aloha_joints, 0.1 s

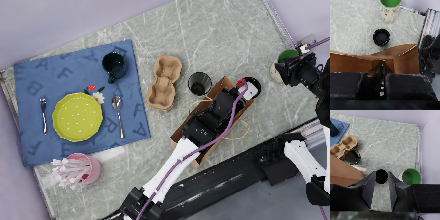R joints -19 51 75 -52 -23 -12, 246 -323 349, 89 13 -43, 14 -99 0, 30. L joints -63 103 95 -24 8 4, 212 -168 252, 25 -82 -52, -95 -31 2, 4. Camera 66 139 1309, 20 -8 -98, -42 -91 -1
[-1.105, 1.805, 1.657, -0.414, 0.141, 0.062, 0.04, -0.323, 0.899, 1.310, -0.912, -0.408, -0.205, 0.35]

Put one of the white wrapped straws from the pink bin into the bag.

[-1.092, 1.773, 1.645, -0.406, 0.139, 0.090, 0.01, -0.323, 0.899, 1.310, -0.912, -0.408, -0.205, 0.35]
